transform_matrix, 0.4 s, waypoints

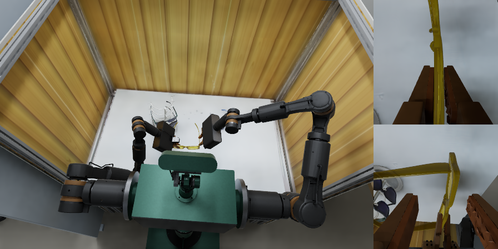R 335 -55 224, -1 42 -91, -100 -8 -3, 32. L 316 60 181, 0 -62 -78, -100 5 -4, 6. Camera -179 0 1198, 53 2 -85, 7 -100 2
right matrix: 0.087 -0.996 -0.006 0.335 -0.905 -0.082 0.417 -0.055 -0.416 -0.031 -0.909 0.224; gripper: 0.032
left matrix: -0.063 -0.998 0.004 0.316 -0.779 0.047 -0.625 0.060 0.623 -0.042 -0.781 0.181; gripper: 0.006

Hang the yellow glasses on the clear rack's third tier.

right matrix: 0.087 -0.996 -0.003 0.333 -0.905 -0.080 0.418 -0.069 -0.417 -0.033 -0.908 0.241
left matrix: -0.060 -0.998 0.003 0.305 -0.775 0.045 -0.631 0.055 0.629 -0.040 -0.776 0.193; gripper: 0.001
